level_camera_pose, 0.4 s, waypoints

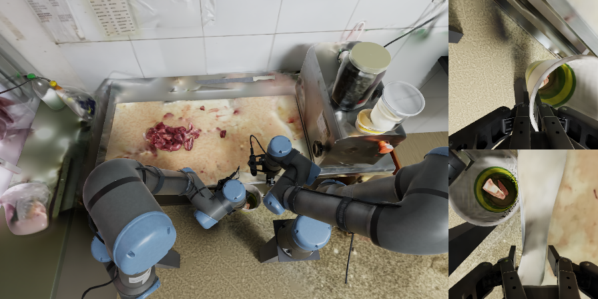R 185 1045 399, 0 100 0, -3 0 100, 46. L 55 1100 289, 9 99 9, 72 -13 68, 8. Camera 1058, -1 89 46, 100 1 0
R546761350500600500497500600046 L514775322509599509572487568008

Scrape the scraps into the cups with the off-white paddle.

R546758350501600500497500600006 L514775322509599509572487568000
